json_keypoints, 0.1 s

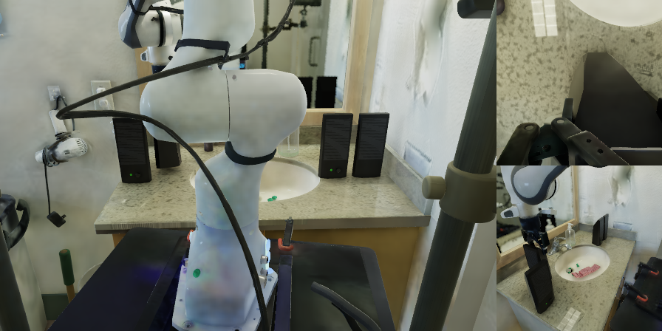R 563 309 185, -5 -4 -100, -99 -13 5, 76. Camera -564 -122 526, 90 14 -40, 15 -99 0
{"arm": {"points": [568.4, 314.2, 304.4, 610.4, 315.2, 182.1, 515.2, 302.7, 187.1]}}

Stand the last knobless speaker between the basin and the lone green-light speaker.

{"arm": {"points": [563.3, 308.2, 316.6, 589.4, 317.9, 196.5, 537.3, 296.3, 196.7]}}
